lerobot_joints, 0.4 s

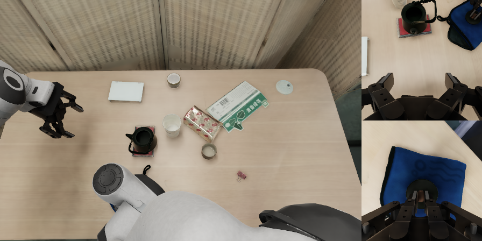R joints 51 16 2 -141 -1 156 148, 295 132 46, 0 0 -100, -64 76 0, 11. L joints 6 13 9 -120 -28 117 88, 527 314 177, -8 -42 -91, -98 19 -1, 85. Camera 185 -21 878, 43 -2 -90, -5 -100 0
{"right_j1.pos": 50.8, "right_j2.pos": 15.9, "right_j3.pos": 1.7, "right_j4.pos": -140.5, "right_j5.pos": -1.2, "right_j6.pos": 156.2, "right_j7.pos": 148.1, "right_grip.pos": 12, "left_j1.pos": 6.3, "left_j2.pos": 12.7, "left_j3.pos": 9.3, "left_j4.pos": -119.5, "left_j5.pos": -27.7, "left_j6.pos": 117.3, "left_j7.pos": 88.1, "left_grip.pos": 100}

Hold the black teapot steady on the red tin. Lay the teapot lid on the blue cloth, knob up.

{"right_j1.pos": 51.0, "right_j2.pos": 15.9, "right_j3.pos": 1.4, "right_j4.pos": -140.6, "right_j5.pos": -0.8, "right_j6.pos": 156.3, "right_j7.pos": 147.6, "right_grip.pos": 0, "left_j1.pos": 6.4, "left_j2.pos": 8.2, "left_j3.pos": 12.3, "left_j4.pos": -124.9, "left_j5.pos": -19.4, "left_j6.pos": 122.7, "left_j7.pos": 86.3, "left_grip.pos": 100}
